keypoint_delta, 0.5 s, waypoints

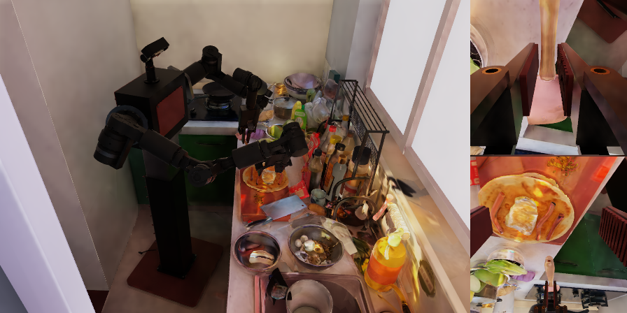R 145 887 1177, -12 87 48, -97 0 -24, 85. L 53 933 1513, -8 97 23, -95 -1 -30, 16. Camera 1084, 0 56 83, 100 0 0

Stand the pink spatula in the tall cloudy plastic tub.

R471517642493492518487493503 L501499500515500505485500495
